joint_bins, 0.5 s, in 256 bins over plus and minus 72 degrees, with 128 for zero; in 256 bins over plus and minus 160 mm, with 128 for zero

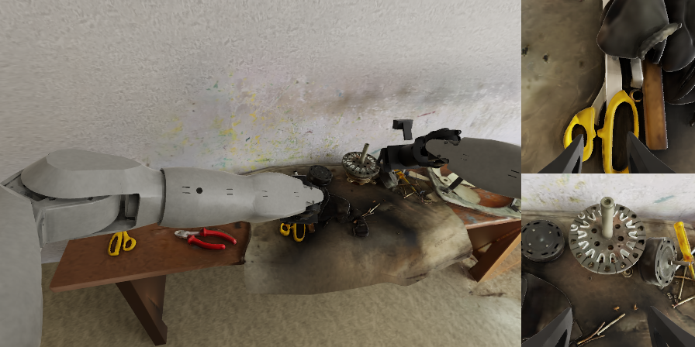R joints -76 -59 89 89 -104 -33 -29, 750 -327 196, 66 8 -74, 11 -99 0, 59. L joints 83 21 -111 -87 138 9 -58, 647 -46 65, 47 -2 -88, -6 -100 -1, 34. Torso joints -625. Base. Camera 154 61 693, 74 0 -67, 0 -100 0

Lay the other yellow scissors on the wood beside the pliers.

128 128 128 128 128 128 128 169 114 123 144 150 116 142 129 96 128 128 128 128
